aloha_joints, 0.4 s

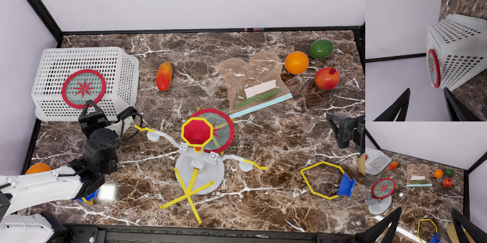R joints 21 51 62 -46 -1 -1, 269 -310 293, 77 27 -58, 33 -94 0, 95. L joints -40 85 24 43 -63 75, 339 314 150, 90 40 -16, -15 -5 -99, 63. Camera -6 -5 850, 41 8 -91, 4 -100 -7
[-0.694, 1.491, 0.425, 0.751, -1.094, 1.309, 0.66, 0.374, 0.892, 1.086, -0.809, -0.016, -0.022, 0.99]

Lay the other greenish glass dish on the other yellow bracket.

[-0.697, 1.495, 0.407, 0.762, -1.137, 1.304, 0.67, 0.374, 0.892, 1.086, -0.809, -0.016, -0.022, 1.00]
